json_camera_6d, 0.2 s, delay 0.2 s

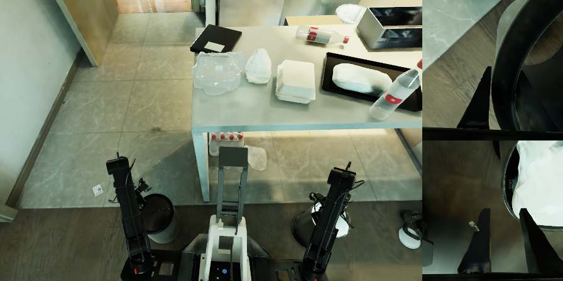R 516 382 1075, 0 55 84, 97 -21 14, 22. L -358 323 1179, 17 33 93, 77 55 -34, 18. Camera 1477, -1 -54 -84
{"right": {"position": [0.516, 0.382, 1.075], "rotation": [-0.251, -0.811, 0.529, 0.968, -0.211, 0.136], "gripper": 0.022}, "left": {"position": [-0.358, 0.323, 1.179], "rotation": [0.619, -0.768, 0.162, 0.767, 0.548, -0.335], "gripper": 0.018}}

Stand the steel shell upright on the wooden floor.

{"right": {"position": [0.515, 0.382, 1.075], "rotation": [-0.249, -0.811, 0.529, 0.969, -0.209, 0.135], "gripper": 0.021}, "left": {"position": [-0.361, 0.338, 1.188], "rotation": [0.604, -0.776, 0.181, 0.778, 0.523, -0.349], "gripper": 0.000}}
